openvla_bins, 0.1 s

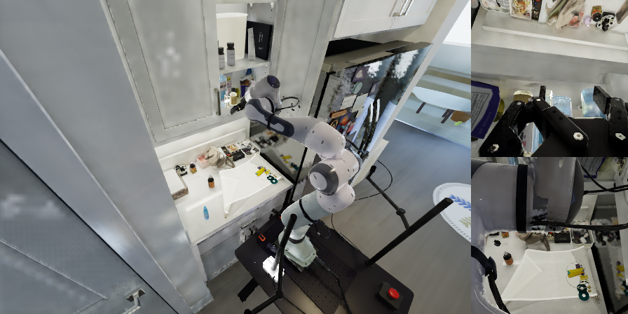R 5 -273 1104, -47 16 87, -74 46 -48, 69. Camera 1099, 0 -75 -66

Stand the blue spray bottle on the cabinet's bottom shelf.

125 138 131 127 124 121 199
